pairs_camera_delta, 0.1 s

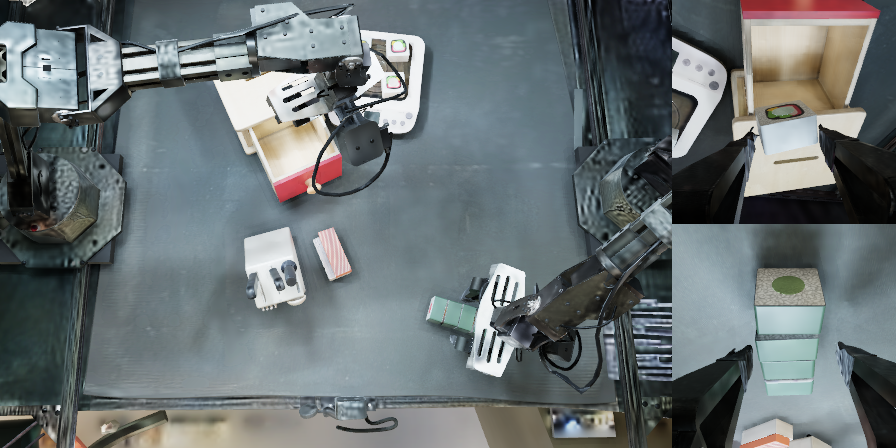R 192 146 918, -24 17 95, -31 92 -25, 54. L -36 -166 854, -22 16 96, -86 44 -26, 39. Camera 964, -1 -25 -97

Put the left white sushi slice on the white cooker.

R: position x=+1 y=-3 z=+3 rotation rx=+0.4 ry=+0.3 rz=+0.5 grip=+1 | L: position x=+19 y=-26 z=-4 rotation rx=+11.7 ry=-2.8 rz=+0.1 grip=-6
